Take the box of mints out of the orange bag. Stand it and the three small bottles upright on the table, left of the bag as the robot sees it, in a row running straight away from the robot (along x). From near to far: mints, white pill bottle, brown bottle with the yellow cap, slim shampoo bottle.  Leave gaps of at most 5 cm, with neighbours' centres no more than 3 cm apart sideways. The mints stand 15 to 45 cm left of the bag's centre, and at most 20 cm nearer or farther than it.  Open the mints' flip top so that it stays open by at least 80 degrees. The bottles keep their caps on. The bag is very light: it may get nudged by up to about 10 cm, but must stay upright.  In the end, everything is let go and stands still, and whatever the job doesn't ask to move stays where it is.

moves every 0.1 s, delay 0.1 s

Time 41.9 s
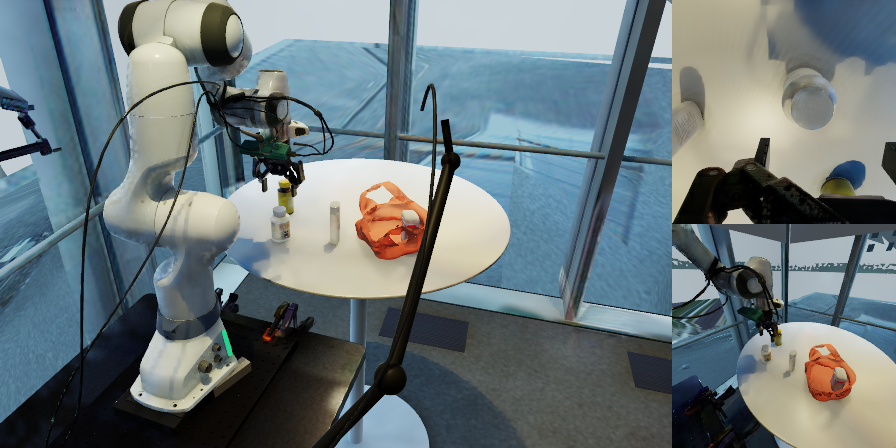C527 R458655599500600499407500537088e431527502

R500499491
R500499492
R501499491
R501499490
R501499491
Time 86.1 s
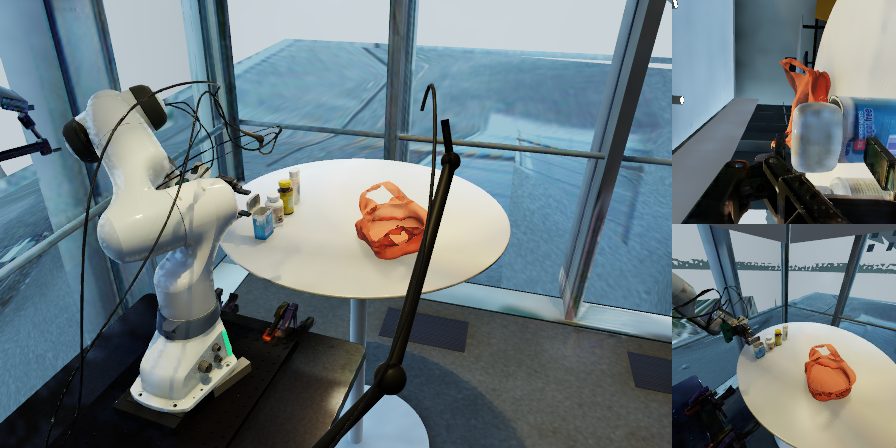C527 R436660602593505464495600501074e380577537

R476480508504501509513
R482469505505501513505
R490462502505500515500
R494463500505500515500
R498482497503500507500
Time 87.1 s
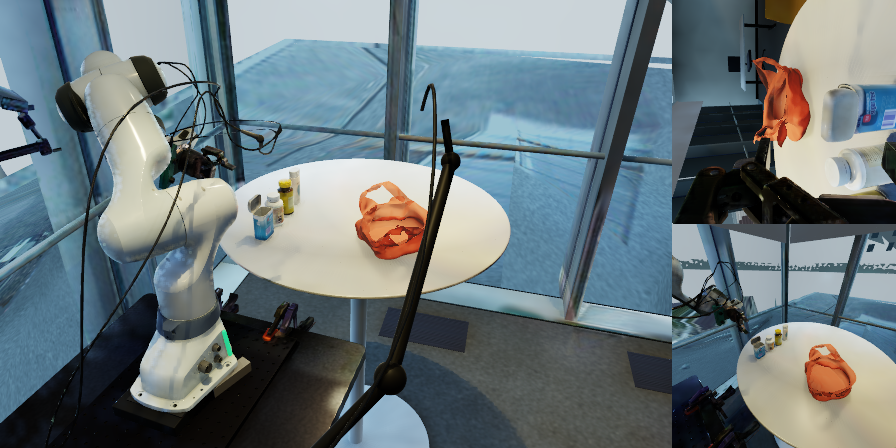C527 R427645606588531465471595512087e384561531

hold
hold
hold
hold
hold
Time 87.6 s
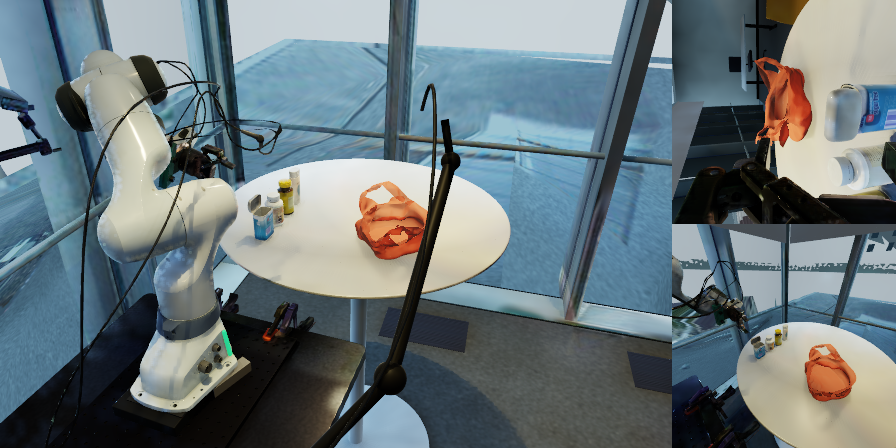C527 R427645605589531465471595512087e384561531

hold
hold
hold
hold
hold
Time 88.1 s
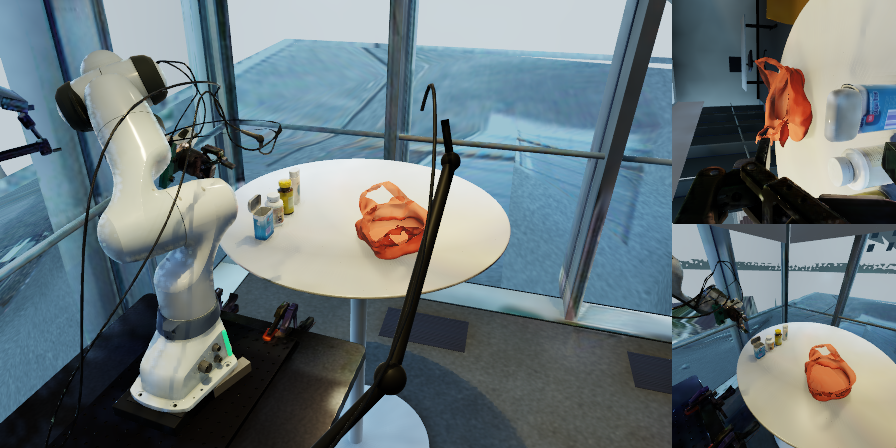C527 R427645605589531465472595512087e384561531

hold
hold
hold
hold
hold
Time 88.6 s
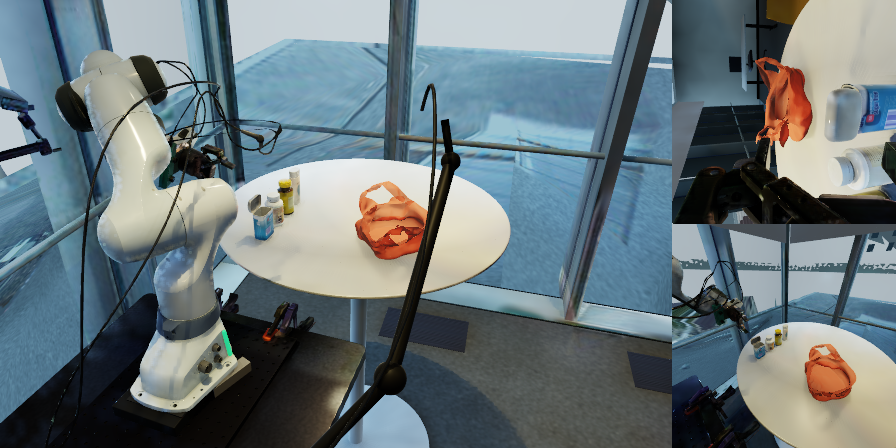C527 R427645605589531465472595512087e384561531

done
